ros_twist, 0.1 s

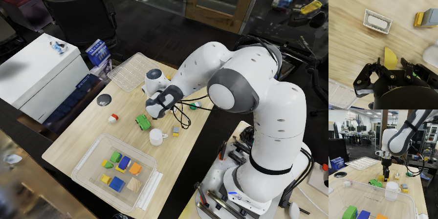R 552 -70 20, 0 0 -100, -53 85 0, 75. Camera 203 311 939, 31 -40 -86, -79 -61 0

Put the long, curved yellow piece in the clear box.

twist: {linear: {x: 0.000, y: 0.000, z: 0.000}, angular: {x: 0.00, y: 0.00, z: 0.00}}
gripper: {position: 0.072}
